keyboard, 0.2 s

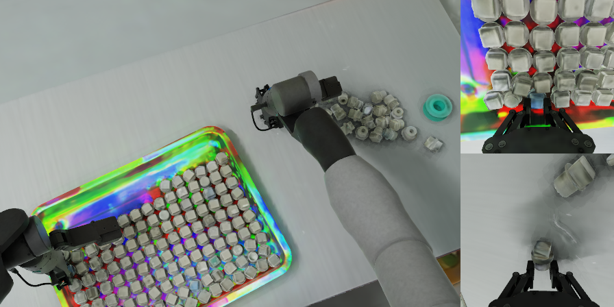R 71 1144 533, -16 94 31, 33 35 -88, 21. L -319 1124 181, 0 100 1, 41 0 -91, 17. Camera 1162, 0 94 35, 100 0 0

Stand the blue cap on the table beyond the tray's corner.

R> a2 s1 x21 L> x17
